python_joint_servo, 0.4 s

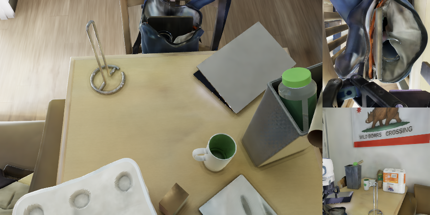R joints 28 -13 -25 -155 -9 146 93, 408 35 185, 4 1 -100, 99 11 4, 85. Camera 1281 112 974, -45 -6 -89, -14 99 0
arm.servo_j([0.483, -0.221, -0.428, -2.705, -0.161, 2.543, 1.619])
arm.gripper.move(0.085)

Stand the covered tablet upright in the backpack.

arm.servo_j([0.467, -0.231, -0.423, -2.717, -0.169, 2.528, 1.614])
arm.gripper.move(0.088)
